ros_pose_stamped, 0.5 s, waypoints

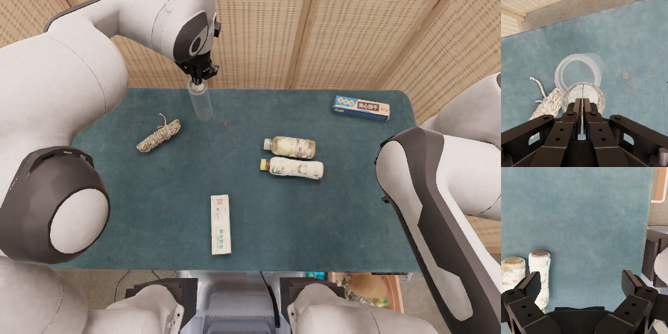R 315 -353 313, -2 1 -100, -100 -1 2, 85. L 661 118 243, 6 16 -99, -21 -96 -17, 2. Camera 139 -32 877, 35 -2 -94, -1 -100 2
right_pose: {position: {x: 0.3148, y: -0.3529, z: 0.3130}, orientation: {x: 0.709, y: -0.705, z: -0.012, w: 0.003}}
right_gripper: {position: 0.0850}
left_pose: {position: {x: 0.6612, y: 0.1179, z: 0.2426}, orientation: {x: -0.991, y: 0.109, z: -0.020, w: 0.082}}
left_gripper: {position: 0.0025}

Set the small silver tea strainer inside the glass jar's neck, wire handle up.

right_pose: {position: {x: 0.3149, y: -0.3530, z: 0.3129}, orientation: {x: 0.709, y: -0.705, z: -0.012, w: 0.003}}
left_pose: {position: {x: 0.6772, y: 0.1232, z: 0.2503}, orientation: {x: -0.989, y: 0.121, z: -0.011, w: 0.084}}
left_gripper: {position: 0.0003}
